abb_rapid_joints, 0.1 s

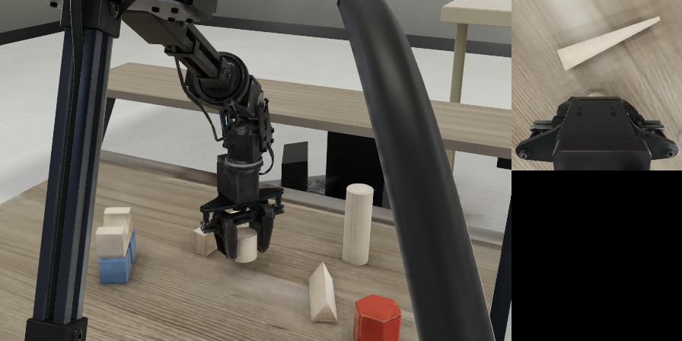R joints 12 23 8 2 58 -48, 352 69 30, -1 0 -100, 85 -53 -1, 28. Camera -190 -231 378, 82 43 -39, 46 -89 0
MoveAbsJ [11.6,22.8,8.3,1.5,57.9,-47.9], vmax, fine, tool0;
g_MoveTo 28.2;

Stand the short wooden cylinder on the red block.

MoveAbsJ [11.6,21.7,9.5,1.2,56.2,-47.3], vmax, fine, tool0;
g_MoveTo 0.5;
